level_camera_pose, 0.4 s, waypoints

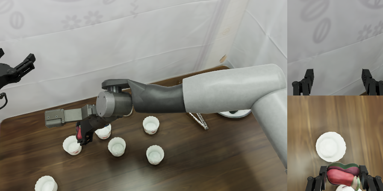R -207 690 323, -54 83 11, -19 -24 95, 49. L -292 385 370, 22 14 97, 97 0 -22, 72. Camera 801, 0 83 56, 100 0 0
R448673331446583511481476595049 L427596343522514597597500478072

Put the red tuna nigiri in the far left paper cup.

R446673330445583509479475594034
